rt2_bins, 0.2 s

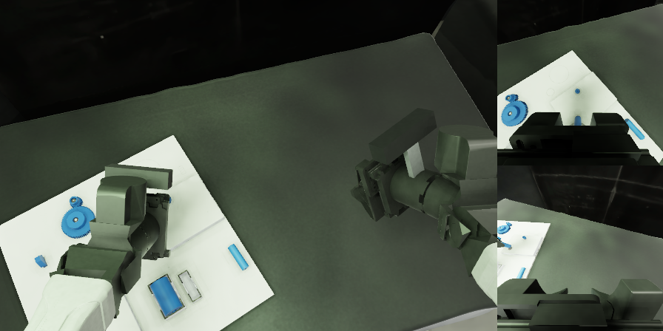R 331 -268 134, 72 27 -64, 35 -94 0, 48. L 373 91 61, 54 -23 -81, -39 -92 0, 13. Camera 140 -7 754, 41 -12 -90, -29 -96 0

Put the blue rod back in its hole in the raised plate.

0 128 128 128 128 128 128 91 127 128 125 129 130 128 255
